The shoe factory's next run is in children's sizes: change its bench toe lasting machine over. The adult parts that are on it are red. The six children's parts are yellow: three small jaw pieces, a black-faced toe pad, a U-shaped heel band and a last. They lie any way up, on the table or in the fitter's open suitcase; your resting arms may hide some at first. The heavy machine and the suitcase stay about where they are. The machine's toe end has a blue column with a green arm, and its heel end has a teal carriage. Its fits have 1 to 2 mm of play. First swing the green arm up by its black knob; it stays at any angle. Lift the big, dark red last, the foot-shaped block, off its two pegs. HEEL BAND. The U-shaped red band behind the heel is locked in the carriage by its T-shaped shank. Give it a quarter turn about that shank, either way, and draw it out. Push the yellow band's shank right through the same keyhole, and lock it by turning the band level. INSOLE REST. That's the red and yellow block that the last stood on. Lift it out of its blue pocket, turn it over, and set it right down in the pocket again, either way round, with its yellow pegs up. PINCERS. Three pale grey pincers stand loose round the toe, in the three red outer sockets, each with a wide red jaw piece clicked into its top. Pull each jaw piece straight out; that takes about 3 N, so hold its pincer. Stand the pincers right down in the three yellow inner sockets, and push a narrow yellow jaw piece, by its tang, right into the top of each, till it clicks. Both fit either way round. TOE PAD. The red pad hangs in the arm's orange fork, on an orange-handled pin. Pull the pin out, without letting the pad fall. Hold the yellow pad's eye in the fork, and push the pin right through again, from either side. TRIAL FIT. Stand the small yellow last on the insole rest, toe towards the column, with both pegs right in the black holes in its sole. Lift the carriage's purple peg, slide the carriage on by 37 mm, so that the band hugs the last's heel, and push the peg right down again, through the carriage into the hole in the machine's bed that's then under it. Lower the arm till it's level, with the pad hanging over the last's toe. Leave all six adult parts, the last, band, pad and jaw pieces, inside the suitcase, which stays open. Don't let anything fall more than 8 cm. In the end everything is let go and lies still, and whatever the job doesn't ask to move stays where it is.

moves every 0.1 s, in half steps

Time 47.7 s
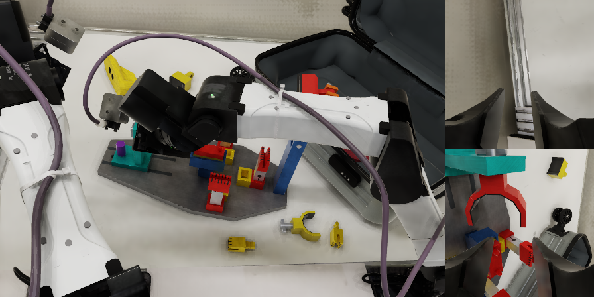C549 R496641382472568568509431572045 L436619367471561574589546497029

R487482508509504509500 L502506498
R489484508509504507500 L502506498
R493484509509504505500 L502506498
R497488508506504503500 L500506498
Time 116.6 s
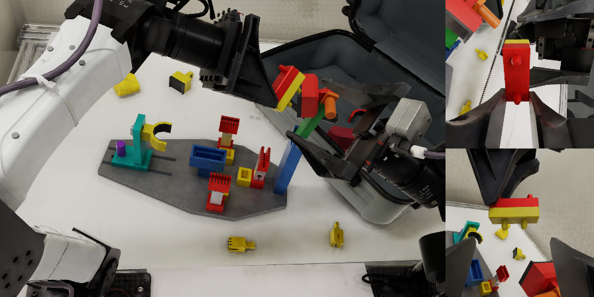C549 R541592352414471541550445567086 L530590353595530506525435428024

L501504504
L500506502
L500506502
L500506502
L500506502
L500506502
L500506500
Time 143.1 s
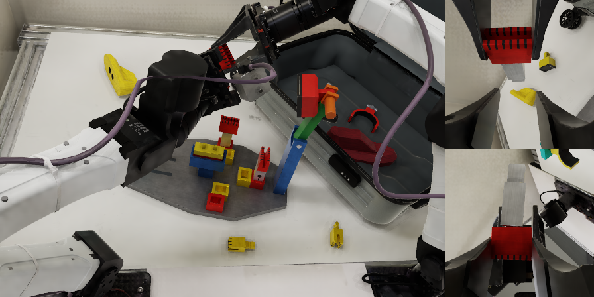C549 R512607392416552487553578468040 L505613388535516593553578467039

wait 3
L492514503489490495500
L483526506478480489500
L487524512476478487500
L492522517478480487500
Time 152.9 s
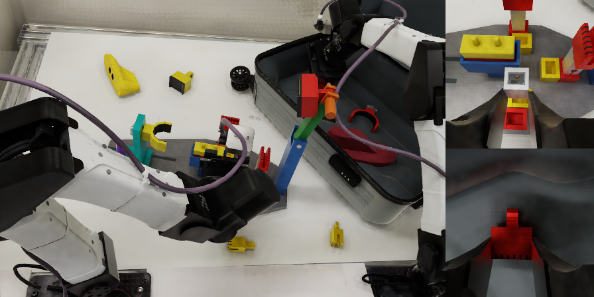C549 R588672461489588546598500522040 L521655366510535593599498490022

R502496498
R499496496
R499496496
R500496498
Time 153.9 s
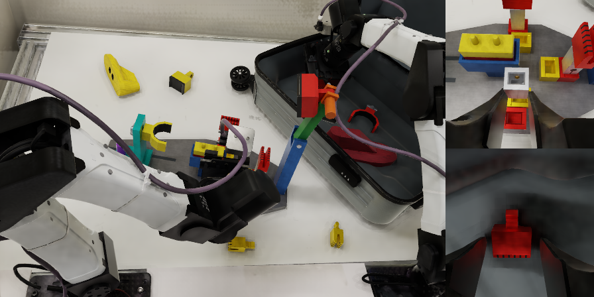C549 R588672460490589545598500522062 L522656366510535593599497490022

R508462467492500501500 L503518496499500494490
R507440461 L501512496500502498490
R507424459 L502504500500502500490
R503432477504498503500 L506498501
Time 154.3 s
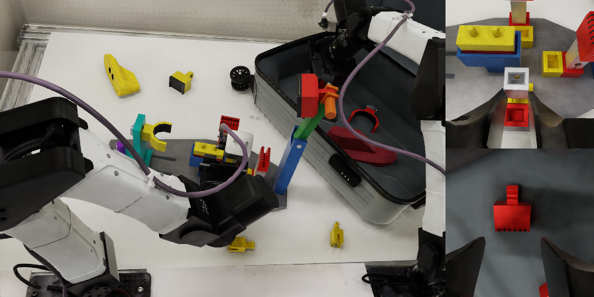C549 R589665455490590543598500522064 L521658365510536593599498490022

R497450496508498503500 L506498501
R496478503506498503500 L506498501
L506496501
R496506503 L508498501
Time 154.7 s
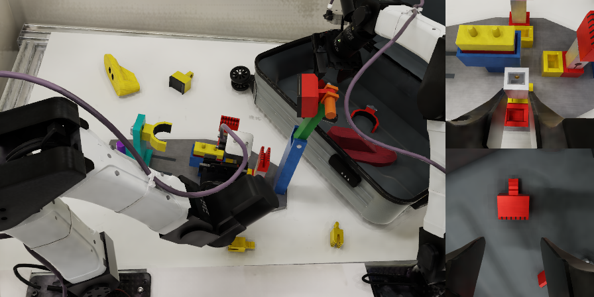C549 R589661454490589544598500522064 L521658365510536593599498490022

R497500506 L510502503503502496490
R495498509 L506508501
R495498507 L502512500502502500490
R495498507 L500510498
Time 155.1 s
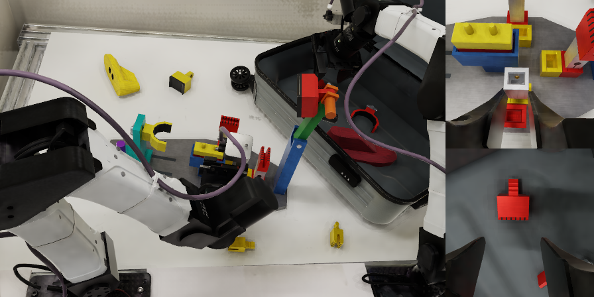C549 R589661454490589545598500522064 L522660366511535593599497490022

R497498504 L502504500
R499498504
hold
hold
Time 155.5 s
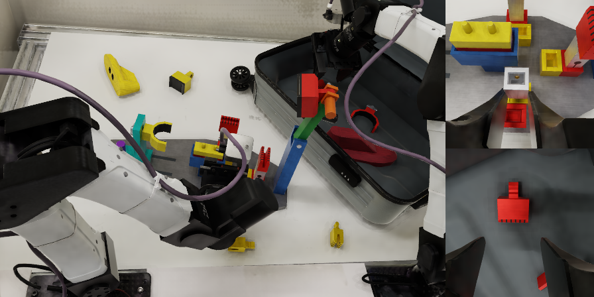C549 R589661455490588546598500522064 L522660366511535593599498489022

hold
hold
hold
hold
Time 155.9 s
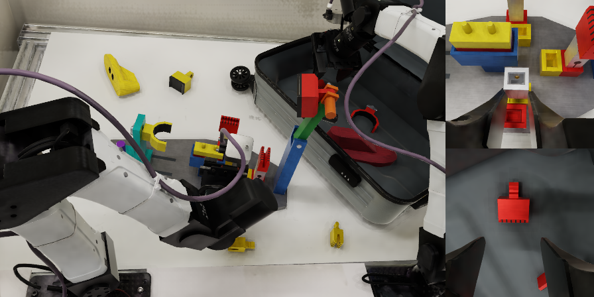C549 R589661455489588546597500522064 L522660366511535593599498489022

L504502499500500498490
L506506501501500494490
L506512501
L506516501
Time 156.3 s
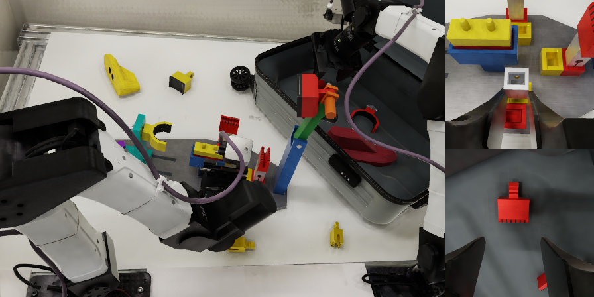C549 R589661455489588546597500522064 L522661366511535593599498489022

L504516499500500498490
L502518500
L500514498498500500490
L497514496496502503490
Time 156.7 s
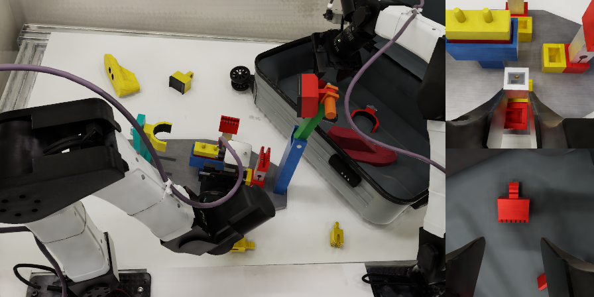C549 R589661455489588546597500522064 L522664366511535593599498489022

L497510494
L495514495495502505490
L495514495495502505490
L495512495495502505490
L497508496496502503490
L499506496
L500502498498500500490
L500500500
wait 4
L500500500498500498524
L500498500498500498524
L497484496500496498523
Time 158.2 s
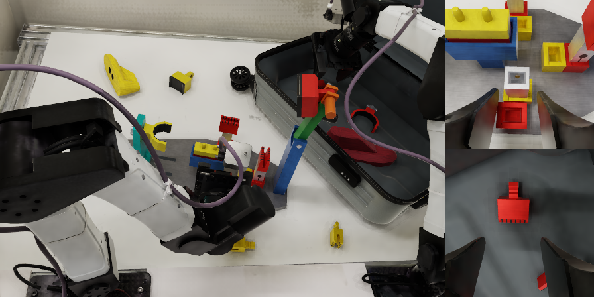C549 R589661455489588546597500522064 L522664366511535593599498489042

L493466495502492498500
L492456489501492496500
L492448485503492496500
L487454481504492499500
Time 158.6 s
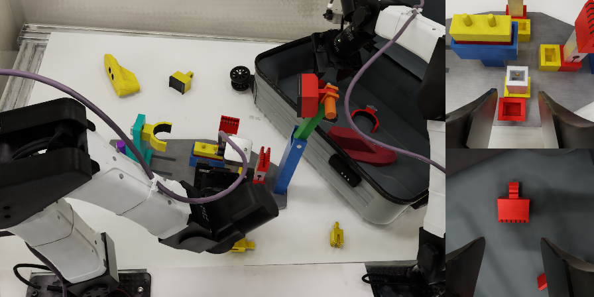C549 R589661455489588546597500522064 L522660363511536593599496489045

L483458480504492501500
L485460482504494503500
L487458481504494501500
L495466480495502505500
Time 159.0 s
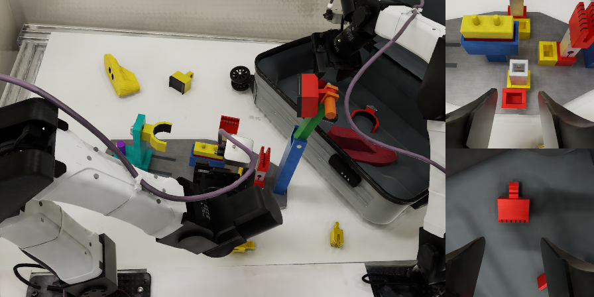C549 R589661455489588546597500522064 L521655359512537592599497489045

L503476477487510510500
L503478492475522523500
L504480503462532535500
L501474520453542542500
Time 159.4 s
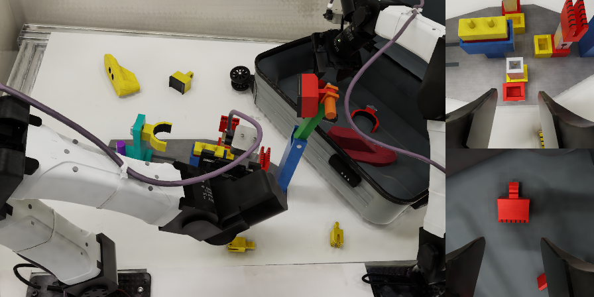C549 R589661455489588546597500522064 L522652358515546588598501483045

L498474531446552547500
L494474531445564546500
L494472529447574541500
L493476527450582535506
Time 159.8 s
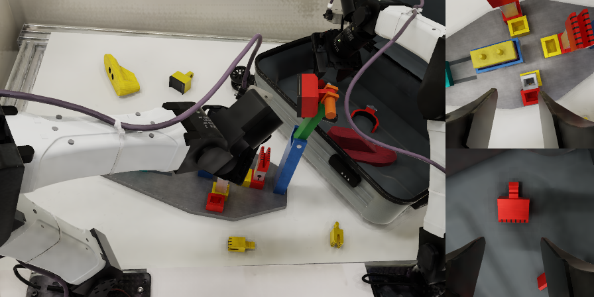C549 R589661455489588546597500522064 L519644368520570568592511462046

L493476525453590528506
L495478527458598520506
L497478527463604509500
L504480530469608496500
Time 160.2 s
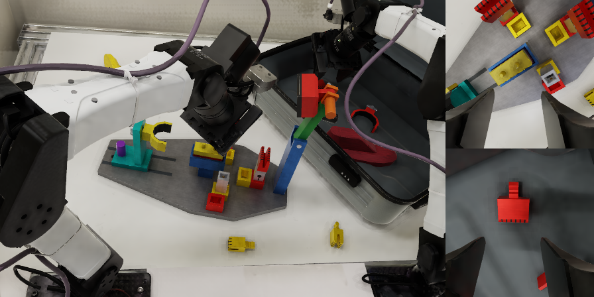C549 R589661455489588546597500522064 L515640376532584543571508430052

L508480531474612485500
L515482534484610474500
L521482536491606463500
L525484535500598456500
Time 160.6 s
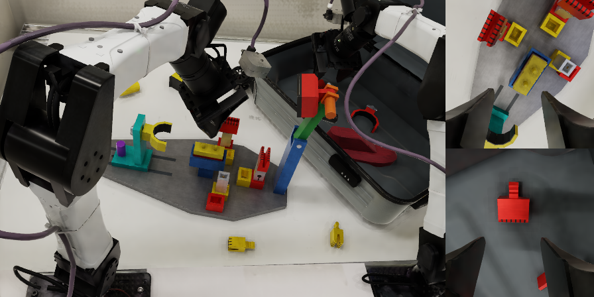C549 R589661455489588546597500522064 L513639385552584516536495407052

L529484539505590449500
L533488538511580446500
L535490538515570446500
L535498536518558449500
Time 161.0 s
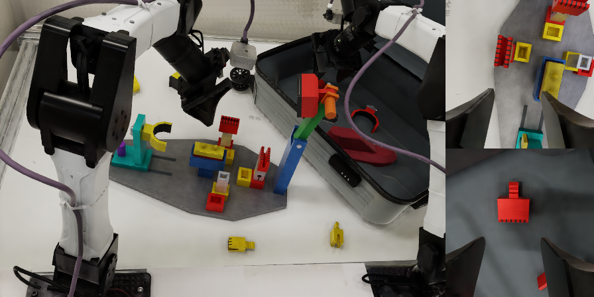C549 R589661455489588546597500522064 L514641393568573498503494400052

L533502536520548453500
L528522531516532466500
L521538525511518478500
L518546516505508489500
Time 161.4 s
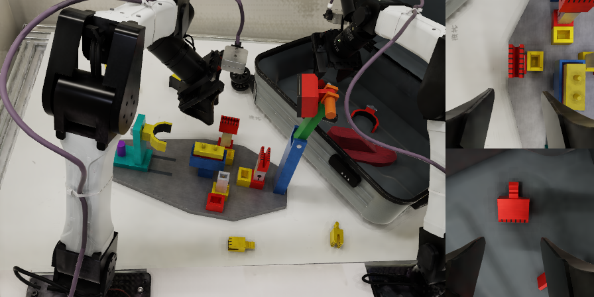C549 R589661455489588546597500522064 L516646398575566492489501401052

L515554506499502496500
L514552496496502497500
L513548490494502497500
L511532492494502497500
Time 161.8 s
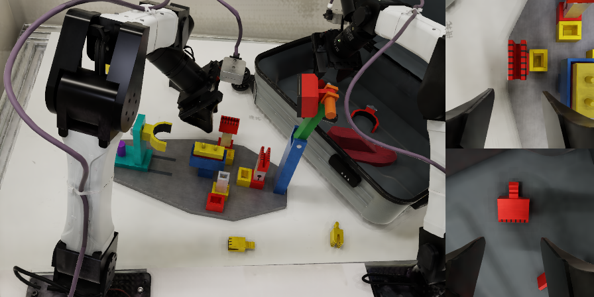C549 R589661455489588546597500522064 L516652398575566491488500401052

L511520494496502497500
L509512495
L507510495
L507510493496502497500
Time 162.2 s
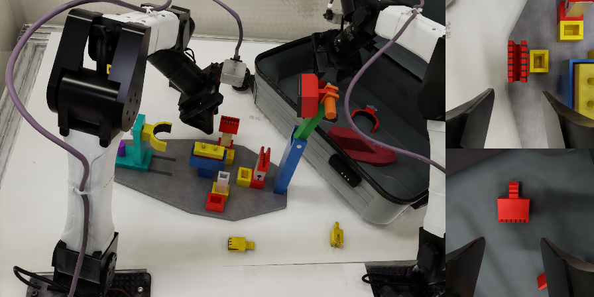C549 R589661455489588546597500522064 L516653398575566491488501401052

L507510493496502497500
L507510493496502497500
L507508493
L505502495
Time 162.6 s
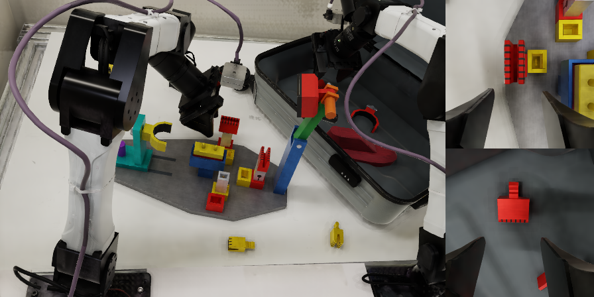C549 R589661455489588546597500522064 L517655397574566490488499401052

L506496497
L506494499
L504494499
L504496499
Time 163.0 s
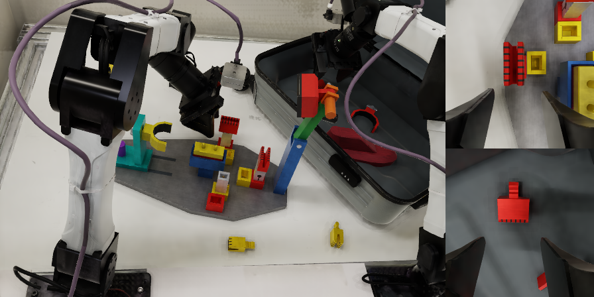C549 R589661455489588546597500522064 L517655397575565490487499401052

L502496500
hold
hold
hold
R469486498497510525500 L511506507502498500500
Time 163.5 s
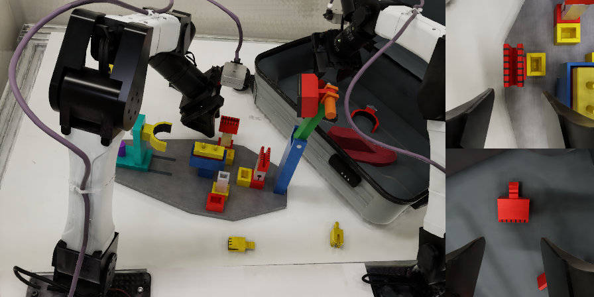C549 R589661455489588546598501522064 L517654397576565489487499401052

R441472496497520551500 L522512511504496497500
R413442465480532579500 L532520510504498497496
R399414437467542599500 L535528503
R400376414454546609500 L528528498498498500491
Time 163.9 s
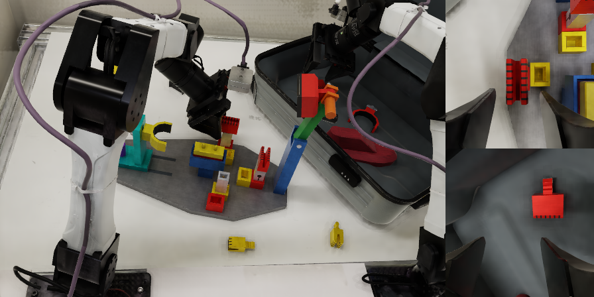C549 R581656453472586543596526511064 L521656398576564490487500401049

R404354400442546614500 L523528493496498503494
R414344396434540612492 L512518496
R423348393428534608492 L504512501
R436356393421528601490 L499508504
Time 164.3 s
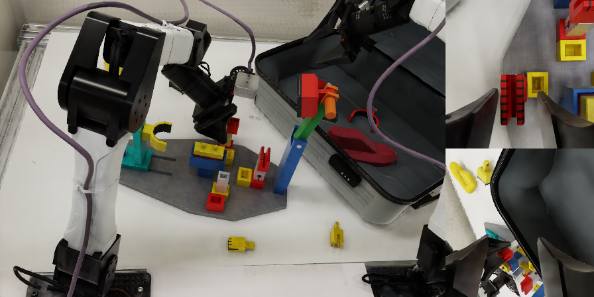C549 R568630440437568536566572479056 L525659396576564489486499401043

R444358394416522598495 L497506504
R445362406419514589495 L496508503
R443368417424508583500 L496508503
R442404441436506565500 L496506501
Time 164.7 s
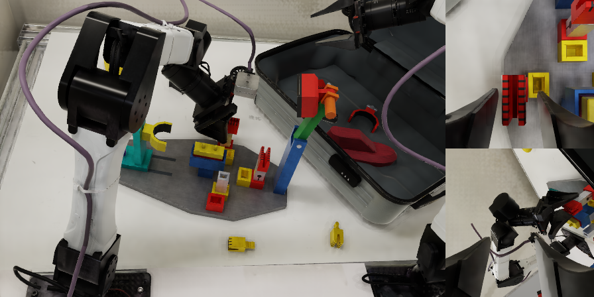C549 R562609429416549526531580449051 L525659397576564489487499401043

R442438461446504549500 L496506501
R434488487460504530500 L496504501500500502460
R422526502468504514500 L496504503500500502460
R422546506479502507500 L496502503502500502469
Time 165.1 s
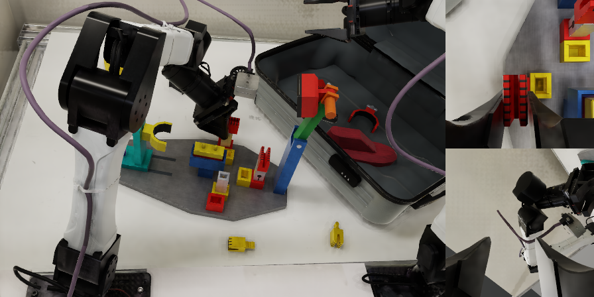C549 R553603427411540522518575436051 L525659397577564490487500401021

R431556511484502500500 L496502497498500502479
R447566511486502498500 L493474493498500502479
R459570509483500496500 L492444487496500503479
R473564508485500496500 L492422489
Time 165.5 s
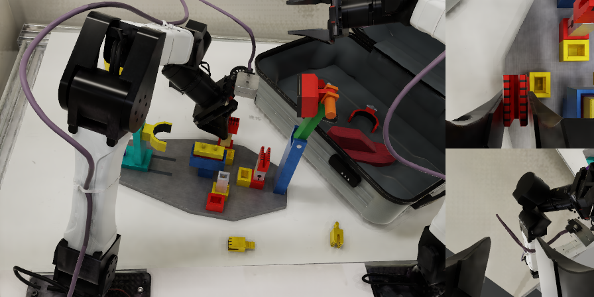C549 R546605426410540521517573434051 L525658397576564489487499401021

R481558507485500496500 L493404491
R487552506488500498500 L495422495
R489550506488500498500 L498444498504500499490
R488550504490500497500 L507456525520494495490
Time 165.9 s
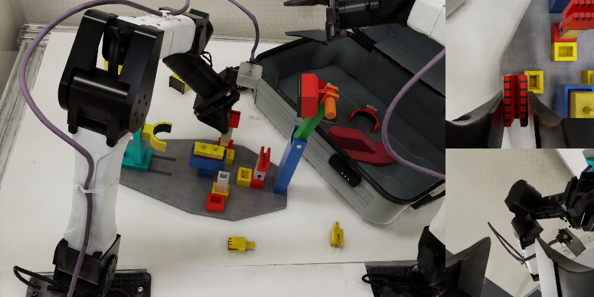C549 R545605427411540521517573434051 L524654396575565487487495401021

R488550504488500498500 L518454558535488493490
R488546504490498497500 L530424593559480486490
R492530503492498499500 L540394620576476482490
R496512501 L547360641594474478490
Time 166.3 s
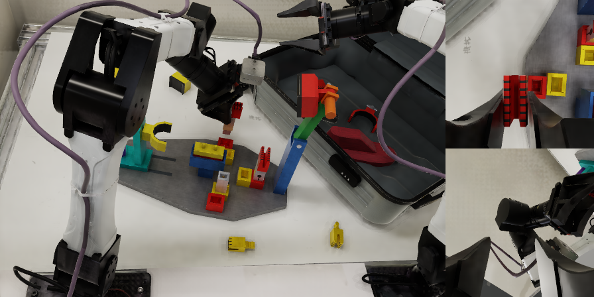C549 R544613428411542518519569430051 L526651405576565504495512401021

R500496498 L546336653601472473490
R501490496 L541330646601472471490
R501490496 L534328637597472469490
R501490496 L531342613585478473490
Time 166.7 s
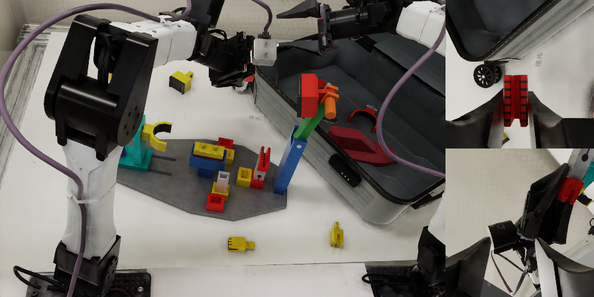C549 R544613428411542518518569430051 L531640420578554532507543410021

R501490496 L528350593575482474490
R501490496 L522366562558488478490
R501492496 L519384538544492482490
R501492496 L513404522533494488490
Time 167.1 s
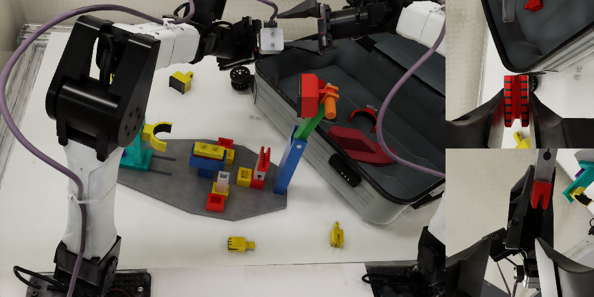C549 R544613428411542518518569430051 L534631430578541547515560421021

R501492496 L508414515529496488490
R501492496 L506418513527498488490
R499492496 L506418513527498488490
R499492496 L504418512525498491490
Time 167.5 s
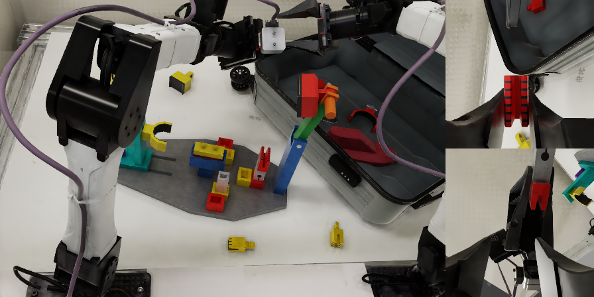C549 R544613428411542518518569430051 L534631430578540547516561422021

R501492496 L504420512525498491490
R501492496 L503424510523498491490
R499494496 L505432509521500491490
L505454507515500494490
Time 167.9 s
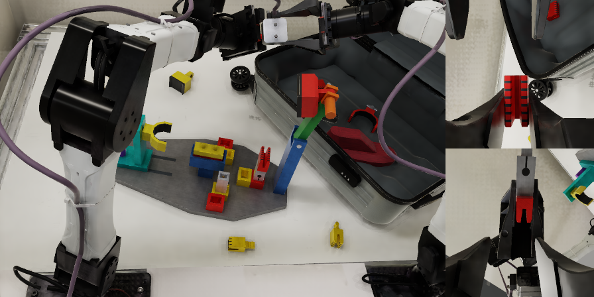C549 R544612427411542518518569430051 L534623431579533551519567428021

L505480507508500497490
L503498506
L503504504
L501506504
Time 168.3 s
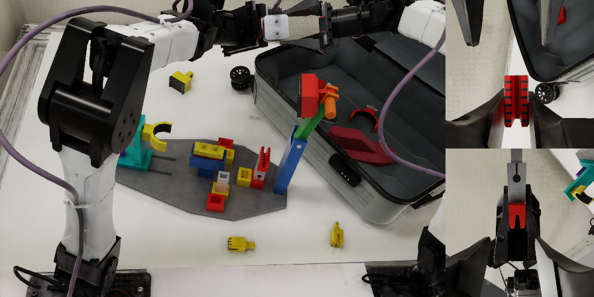C549 R544612427411542518518569430051 L535620431580531552519569430021

L501506504
L500504502
L500504502
L500506502
L500506502
L500510502
L500510500
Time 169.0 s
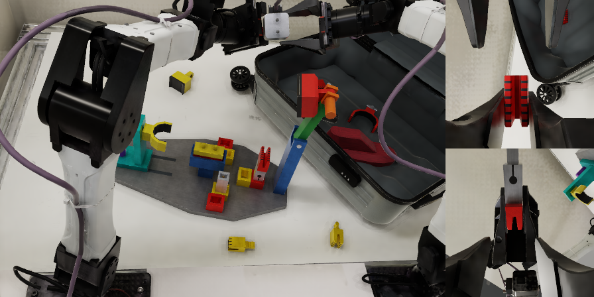C549 R544612427411542518518569430051 L535620431580530552520569430021

L500512500
L500512500
L500510500
L500508498
L500504498
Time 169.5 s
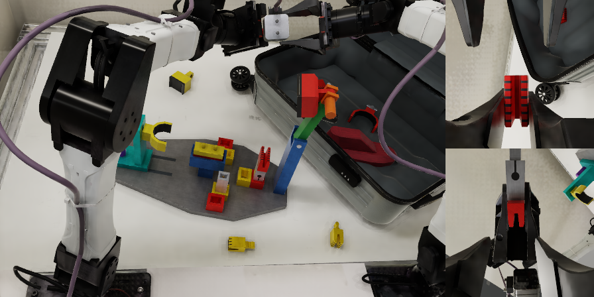C549 R544612427411542518518569430051 L535621432580531552519569430021

hold
hold
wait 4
R490508503506498497500
R480512505512496496500
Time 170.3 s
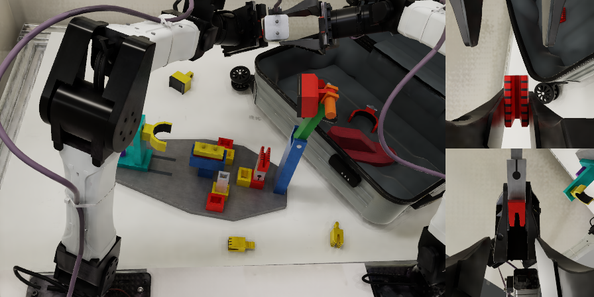C549 R543612427411542518519569430051 L535621432579531552519568429021

R469518508508498497495
R462522515504502499495
R463516523506504499492
R466512531506504499495
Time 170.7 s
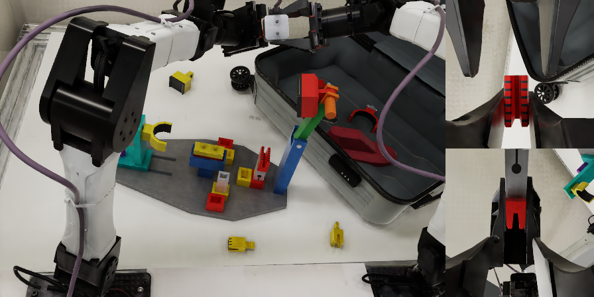C549 R539611425410540515520571432046 L535621431579531552519568429021

R480524529502506498500
R489532526499506496500
R497522527501508496500
R499518524503508496500
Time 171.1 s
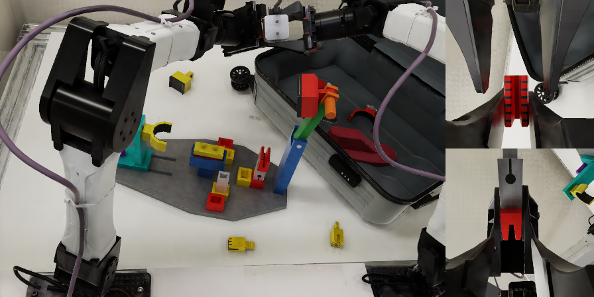C549 R536614425410541514521570431042 L535621431579531552519568429021

R499518524503506496500
R499518522503506496500
R499518522503506496500
R499518522503506496500
